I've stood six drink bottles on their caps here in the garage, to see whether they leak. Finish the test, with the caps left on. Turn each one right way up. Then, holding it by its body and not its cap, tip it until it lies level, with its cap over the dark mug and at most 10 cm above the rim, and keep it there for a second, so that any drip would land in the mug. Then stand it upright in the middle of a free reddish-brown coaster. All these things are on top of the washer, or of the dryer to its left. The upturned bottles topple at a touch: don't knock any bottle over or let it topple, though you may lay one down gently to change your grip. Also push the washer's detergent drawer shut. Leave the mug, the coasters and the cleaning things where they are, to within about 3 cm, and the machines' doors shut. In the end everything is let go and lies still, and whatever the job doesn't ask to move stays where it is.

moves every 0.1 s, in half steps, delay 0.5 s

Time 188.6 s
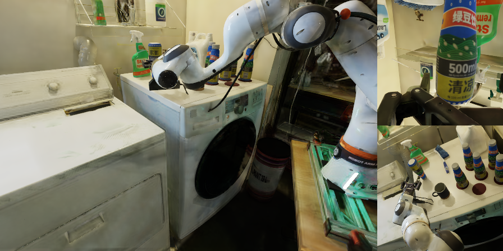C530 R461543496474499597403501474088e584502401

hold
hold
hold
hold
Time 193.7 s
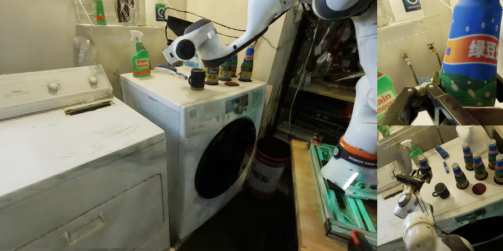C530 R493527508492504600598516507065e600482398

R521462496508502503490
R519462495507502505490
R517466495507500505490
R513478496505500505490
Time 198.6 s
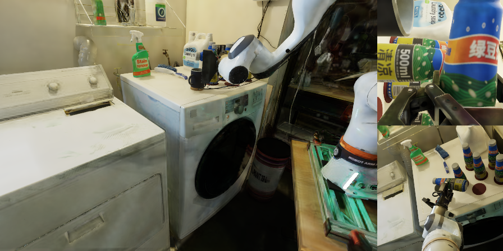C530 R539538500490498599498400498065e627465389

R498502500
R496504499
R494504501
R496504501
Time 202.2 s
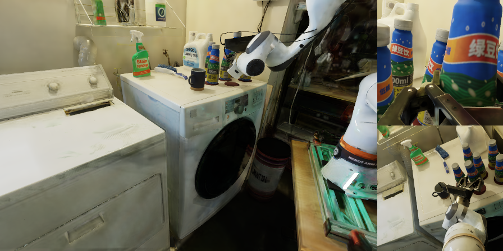C530 R569540521501500600599487499065e635463393

R488508500504494503490
R488502498504494503490
R490500498502494502490
R490500496502494502490
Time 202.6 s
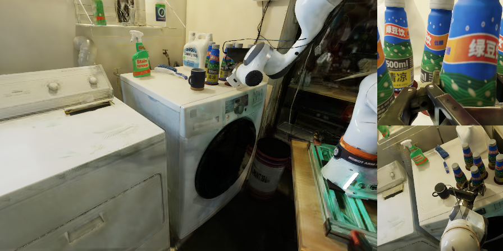C530 R570553522501502600600495499065e628466396

R490500496502494502490
R490500496502494502490
R492500497
hold
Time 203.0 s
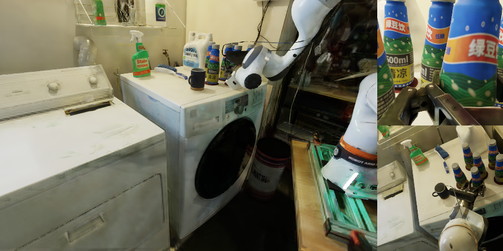C530 R570555522501502600600495499065e626467397

hold
R504500501
R506500501
R504500499
hold
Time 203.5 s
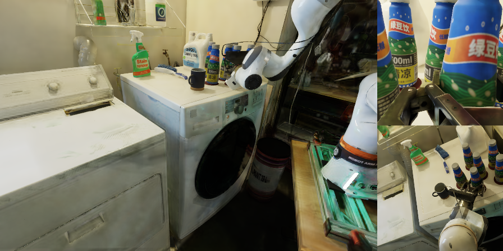C530 R568555522499501600600495501065e626467397

hold
hold
hold
hold
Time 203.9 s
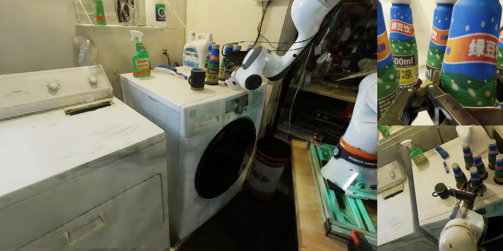C530 R568554522498501600600496502065e626467397

hold
R502498498500500500523
R502498498500500500523
R503498482500500500523
R502500466500500500516
R502488443500500500507
R504476428
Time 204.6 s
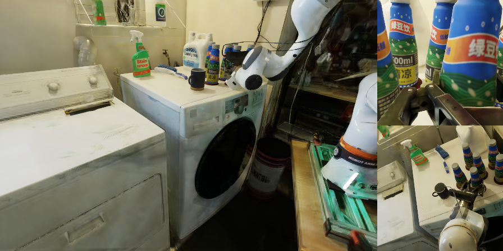C530 R568555522498501600600496502065e626467397

R507450412
R511430402
R514418385500506498500
R518416373501506496500
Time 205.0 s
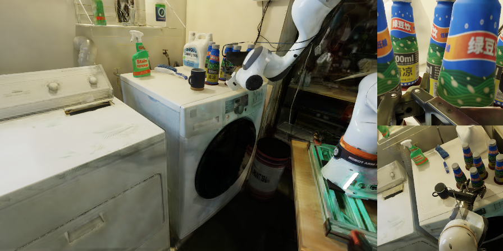C530 R568555520498501600600495502088e627466396

R521432388499506496500
R524448409499506496500
R526466444499506494500
R524480470501508494500
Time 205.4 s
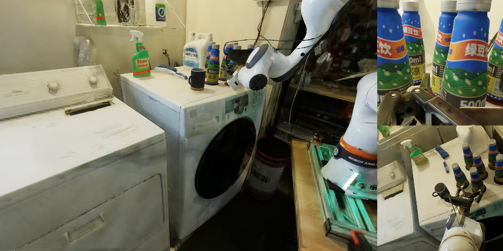C530 R566550510496501600600497504088e634463391

R518488487501508494500
R514494492501508494500
R509494495501506494500
R507494495501506494500
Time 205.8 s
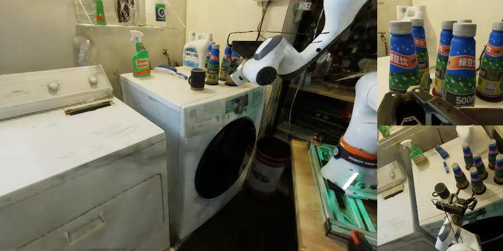C530 R566541495496501600600498504088e647461385

R505494495501506494500
R505496497
R502496500
R502498502
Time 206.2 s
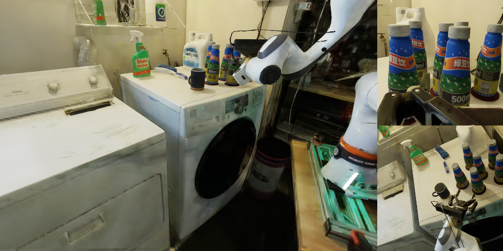C530 R568540493496501600600498504088e650460383

R501498504
R501498504
R499498504
hold
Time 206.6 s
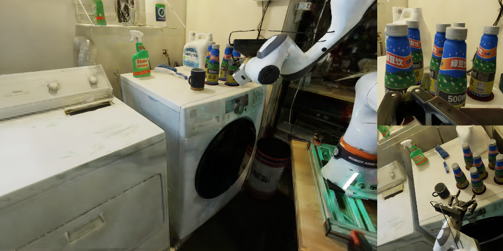C530 R569540492499501600600495501088e650460383

hold
hold
hold
hold
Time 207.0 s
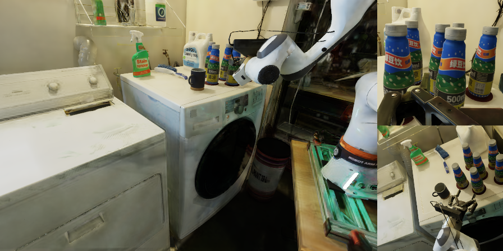C530 R569539492499500600600495501088e650460383

hold
hold
hold
hold
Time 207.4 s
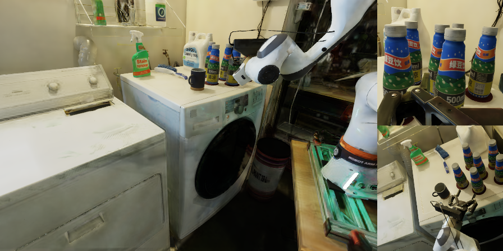C530 R569539492499500600600495501088e650460383

hold
hold
hold
hold
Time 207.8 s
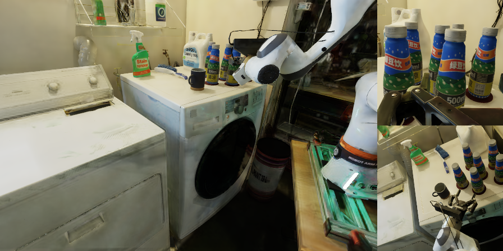C530 R569539492499500600600495501088e650460383

hold
hold
hold
hold
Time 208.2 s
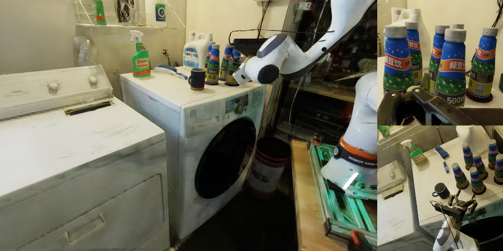C530 R569539492499500600600495501088e650460383

done
